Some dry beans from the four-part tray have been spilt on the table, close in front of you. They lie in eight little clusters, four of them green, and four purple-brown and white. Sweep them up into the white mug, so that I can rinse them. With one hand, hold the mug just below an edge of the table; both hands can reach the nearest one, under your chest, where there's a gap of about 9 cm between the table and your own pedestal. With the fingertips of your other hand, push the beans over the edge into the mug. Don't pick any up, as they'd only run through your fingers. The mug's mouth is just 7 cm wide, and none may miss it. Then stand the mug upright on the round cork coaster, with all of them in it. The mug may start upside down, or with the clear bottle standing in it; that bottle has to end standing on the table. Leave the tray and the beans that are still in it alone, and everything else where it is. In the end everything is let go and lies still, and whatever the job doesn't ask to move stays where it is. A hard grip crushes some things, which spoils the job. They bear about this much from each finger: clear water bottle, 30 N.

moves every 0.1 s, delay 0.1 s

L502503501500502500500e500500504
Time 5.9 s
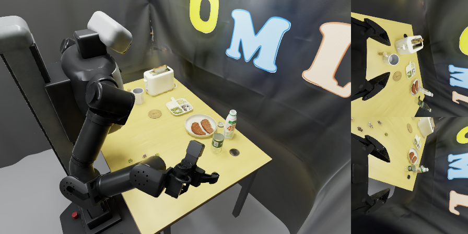C540 R532679386548559564581497442092e420660356 L412681576579559516520500402093e339661489

L509509505500506500500e500500514
L517519508500512501500e500500527
L522528510501517503500e501499537
L522536509500520504500e502497544
L519540507500522506500e503494547
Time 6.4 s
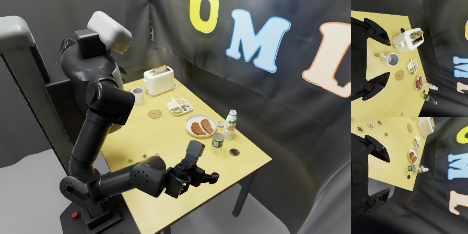C540 R532679386548559564581497442092e420660356 L419691579579562499497502400093e339661500

L512541507500521508500e504492546
L506537505500518508500e505491540
L500530504500514507500e504491530
L498519502500509505500e503494519
L499508501500503502500e501497508
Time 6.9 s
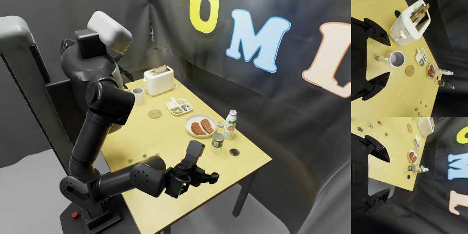C540 R532679386548559564581497442092e420660356 L422707581567571478469500405093e340657517

hold
hold
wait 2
L504505499
L508509497
L510510496
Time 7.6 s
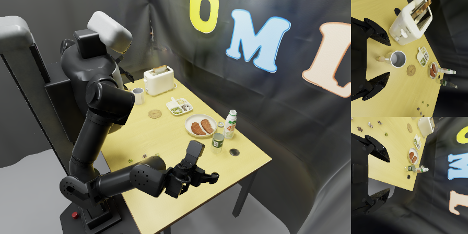C540 R532679386548559564581497442092e420660356 L423709581567571478469500405093e341657518

L511510496500499500500
L511510496
L511510495
L511508496500499500500
L510509496
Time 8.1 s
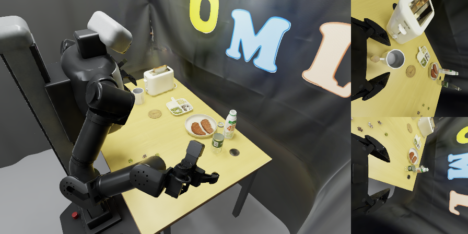C540 R532679386548559564581497442092e420660356 L428714579567571479470500405093e343659517

L511510496
L511510496
L511510496
L511510497
L511511497
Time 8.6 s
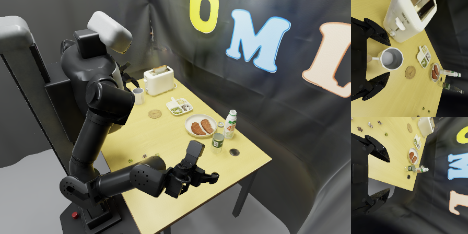C540 R532679386548559564581497442092e420660356 L433719577567571479470500405093e346661517

L511511496
L511510496
L507505498499500499460
L503501500500500499460
L501500500500500500460
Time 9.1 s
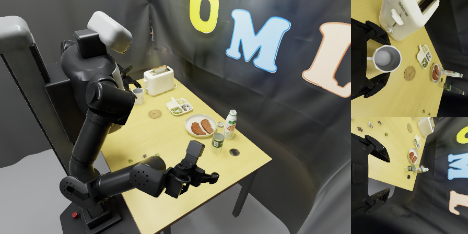C540 R532679386548559564581497442092e420660356 L437723576567571479470500405080e348662517

L500500500500500500460
L500500500500500500460
L500500500500500500460
L500487500
L500475500
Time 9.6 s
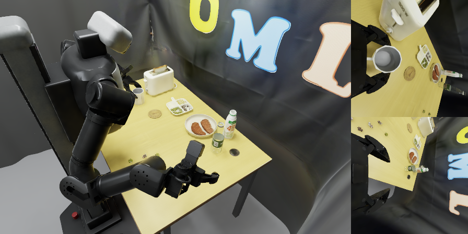C540 R532679386548559564581497442092e420660356 L436722576567571479470499405080e347661517

L482464497501507499490
L462462492501513499490
L450464494501515500490
L450464493501515500490
L450464494501515500490e469466510
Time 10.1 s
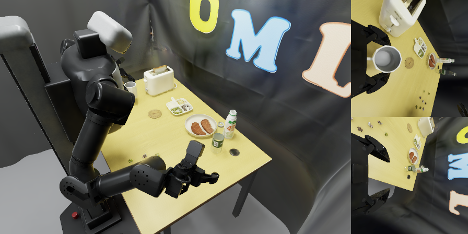C540 R532679386548559564581497442092e420660356 L420703570562570464450500413080e338654519

L450464493501515500490e468462511
L448466493501515502490
L449466492500515501490
L451464493501515500490e478461509
L452464494501515500490e472440514
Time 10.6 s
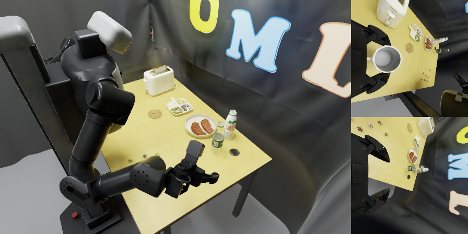C540 R532679386548559564581497442092e420660356 L396685565551569448428501431080e327640522

L468480497501509502490
L487496500500502502490
hold
hold
hold
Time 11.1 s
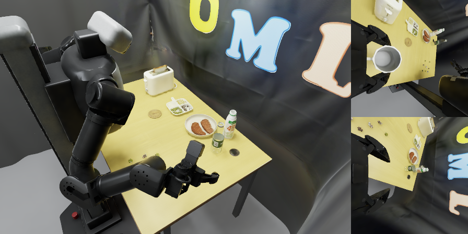C540 R532679386548559564581497442092e420660356 L388680564545570444422500437080e320628522

hold
L497506498499498500490e498500497
L488523490498494499490e492500485
L473543476496488498490e485498469
L456557459494482498490e479494453
L442560444493477499490e477488441
L432554431494473500490e479479433
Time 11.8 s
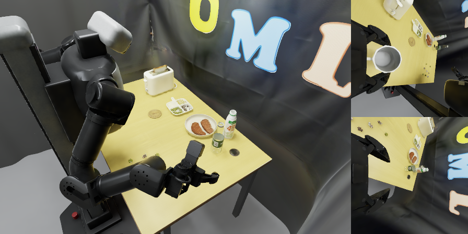C540 R532679386548559564581497442092e420660356 L374700551561564454440501420080e315625507

L427540422496471501490e483470430
L426523418497471503490e490464431
L433506422498472504490e496462437
L445494433500475504490e502463448
L458489447501481503490e505470461
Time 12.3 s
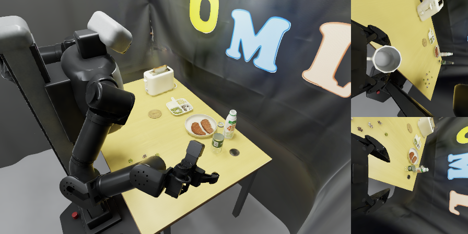C540 R532679386548559564581497442092e420660356 L342709515575566489485500401080e310611479

L475491467500488502490e504481477
L490496486500495501490e502492490
L499498497
hold
hold
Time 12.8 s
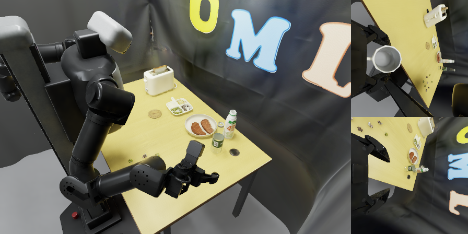C540 R532679386548559564581497442092e420660356 L336707507574567497495500400080e311606470

hold
L501503499500499500490e500500499
L504511497499497500490e501504499
L509522491498495500490e501510498
L514533486497493500490e502515497
L519541481497491500490e504520496
L523547476497490500490e505524496
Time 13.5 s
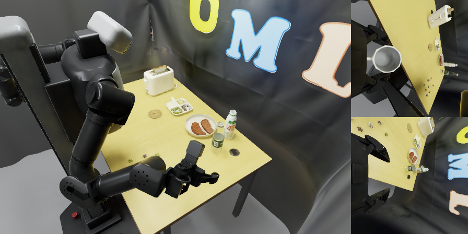C540 R532679386548559564581497442092e420660356 L340719503574568503506498400080e312610469

L527551469496490500490e506527497
L530553464496491501490e507529497
L533552460496493501490e509530497
L535548458497495501490e510530497
L536544455498496501490e511529498
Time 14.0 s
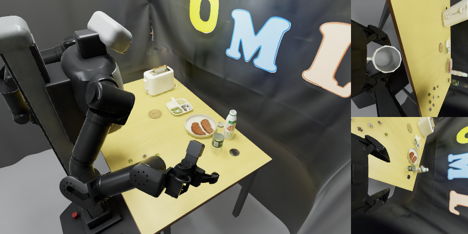C540 R532679386548559564581497442092e420660356 L354744487571570512521495402080e316623467

L535537456500498501490e511527498
L534531457500500501490e511524498
L532525462501501501490e510521499
L529518466502501500490e509518499
L524512472502502500490e508515500
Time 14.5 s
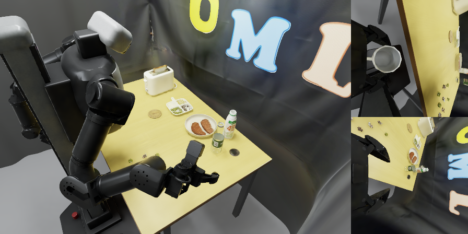C540 R532679386548559564581497442092e420660356 L370759469569571516523499403080e320634467

L517509479e506510500
L511504488e504507500
L505502495e502504500
L502501497
L501501499
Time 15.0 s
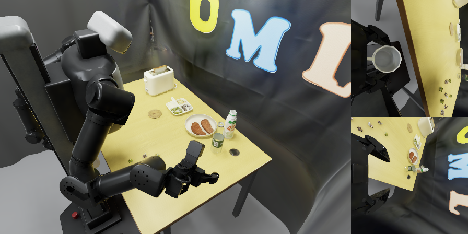C540 R532679386548559564581497442092e420660356 L374761463569571515522500402080e322637466

hold
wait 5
R500500500500500500460 L505500500
R500500500500500500460 L509500500
R500500500500500500460 L511498500
R500500500500500500460e496491489 L509498500e495502515
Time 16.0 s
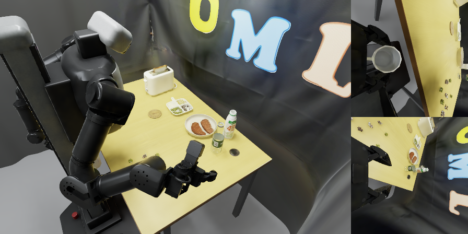C540 R532679386548559564581497442055e420660356 L377762464569571515521500402080e322637467

R500500500500500500460e495489487 L508498500e495502519
R498502499499500501465 L510498497
R500500500500500500479 L509498498
R501499501500500500491 L507498501
Re496490488 L507498502e498503511
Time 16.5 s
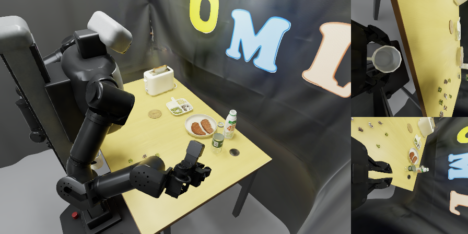C540 R532678386548560564581497442012e419658353 L380761463569571515521500402080e321637471

Re495488487 L505499501e498504514
R498502499 L506499499
L506499499
L505499501
Re496489489 L506499501
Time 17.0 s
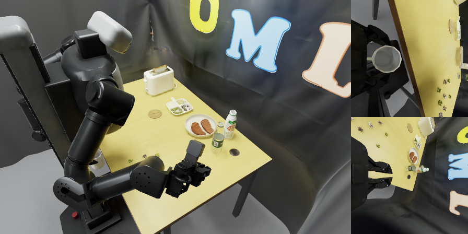C540 R532679386548560564581497442011e418655350 L382761463568571515521500402080e320638475

Re496488488 L506499501e500503509
L505499501e500504510
L506498500
L506498500
Re497490491 L505499501
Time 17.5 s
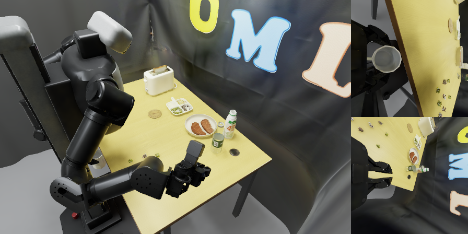C540 R532679386548560564581497442011e418653348 L384761464569571515521500402080e320639477

Re497489489 L504499501
L503499500
L503499500e500503506
Le500503506
hold
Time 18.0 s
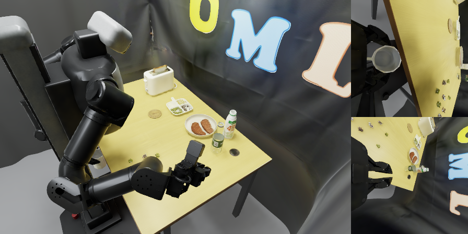C540 R532679386548560564581497442011e417651346 L385761464568571515521500402080e320639477

hold
hold
hold
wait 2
R500501503501499500500e501501500
R500506512501495499500e503501499
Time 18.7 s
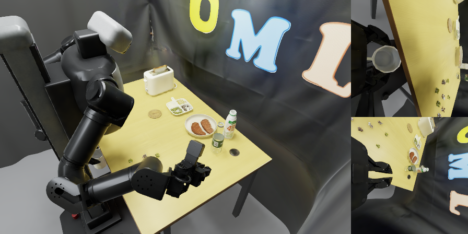C540 R532679386548560564581497442011e418650345 L385761464569571515521500402080e320639478

R498514525501490499500e508502498
R494522537500485499500e512503498
R488529547501481499500e515504497
R480535555501477500500e517504497
R468542559500474501500e519504496
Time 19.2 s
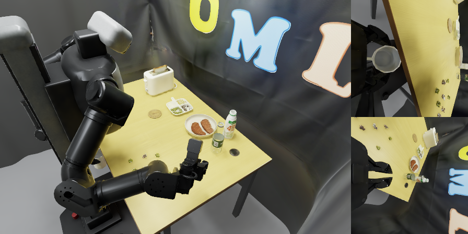C540 R528690404530558576594494467011e423651344 L385761464569571515521500402080e320639478

R456546561500471501500e520503496
R441549558500469501500e519503497
R428550552500467502500e519502497
R416549542500467503500e518501497
R410545530500467504500e517500497
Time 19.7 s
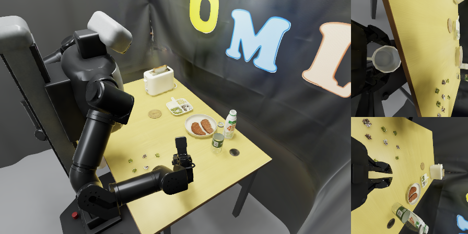C540 R497713431486559580597493522011e433652342 L385761464569571515521500402080e320639478

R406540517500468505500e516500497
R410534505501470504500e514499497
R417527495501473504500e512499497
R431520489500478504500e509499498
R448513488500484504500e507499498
